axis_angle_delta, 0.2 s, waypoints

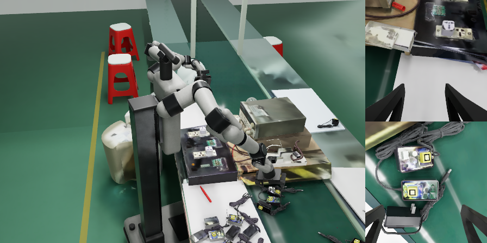R 378 -470 109, 34 -6 -94, 68 -67 29, 89. L 400 303 225, -14 -77 -62, -98 17 0, 46. Base. Camera -473 -1368 1277, 33 76 -56, 92 -40 0

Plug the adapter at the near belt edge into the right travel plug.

right position: -0.2 0.2 -1.3; rotation: 0.58 0.63 -0.52 0.4; gripper: 9.0
left position: 0.0 0.0 0.0; rotation: 0.50 -0.41 0.76 0.1; gripper: 4.6
base: 0.0 0.0 0.0
